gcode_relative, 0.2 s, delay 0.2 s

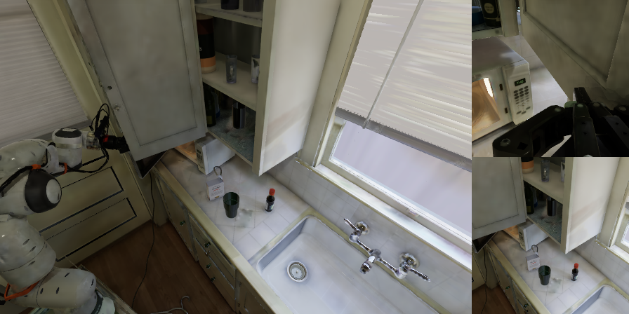R 573 232 398, 65 -71 -28, -74 -67 -1, 0. Camera 97 -627 1074, 64 39 -66, 52 -85 0

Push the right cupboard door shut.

G91 G1 X0.5 Y-55.4 Z0.0 A-0.2 B-0.1 C1.8 S0.0
